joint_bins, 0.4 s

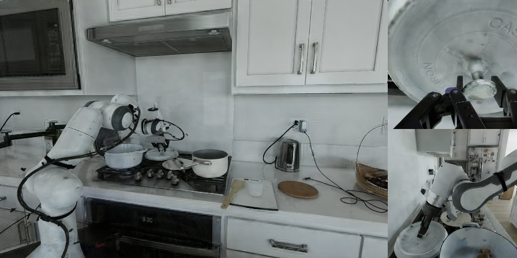R joints 24 35 18 -85 -9 143 -5, 635 508 85, 29 31 -91, -73 69 0, 37. Camera 52 -815 476, 54 83 -16, 84 -55 -1

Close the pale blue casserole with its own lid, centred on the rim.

128 120 131 147 131 100 126 59
